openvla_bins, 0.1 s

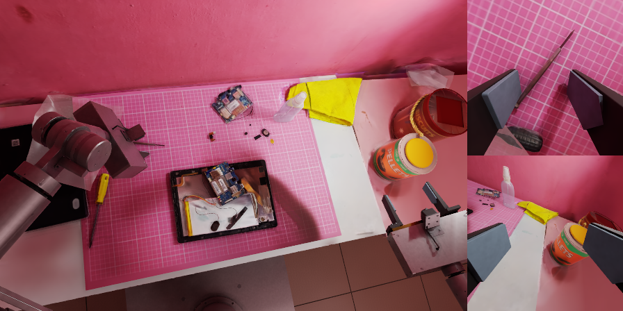R 375 88 659, -21 -80 57, 95 -31 -8, 82. L -233 -23 725, 12 5 99, 56 82 -11, 52. Camera 743, 17 -25 -95

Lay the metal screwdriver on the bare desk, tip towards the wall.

128 128 128 128 128 128 255 127 131 128 125 126 131 64
